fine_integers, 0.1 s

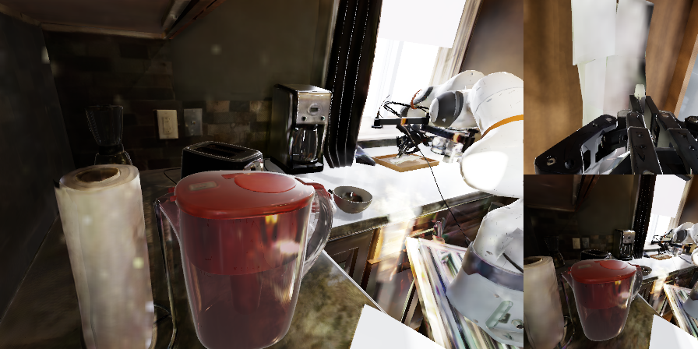R 860 103 33, 26 27 -93, 54 76 37, 9. Camera -597 331 395, 87 32 -37, 37 -93 4
85966,10318,3290,9058,27861,5153,880

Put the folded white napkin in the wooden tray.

86662,10511,3026,9043,27750,5515,0
